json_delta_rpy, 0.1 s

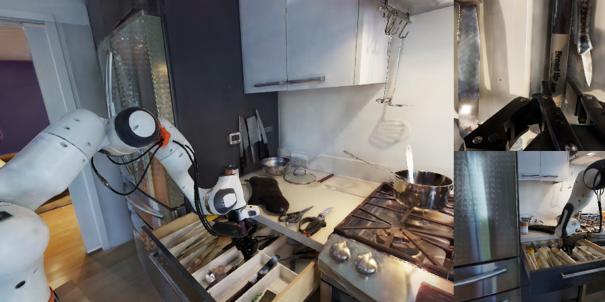R 614 -129 -133, -7 -28 -96, 17 94 -29, 24. Camera 1 -564 506, 75 61 -25, 62 -78 -8

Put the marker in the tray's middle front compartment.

{"arm": {"position": {"x": 0.0, "y": -0.4, "z": -0.3}, "rotation": {"roll": -0.1, "pitch": -0.1, "yaw": -0.1}}}
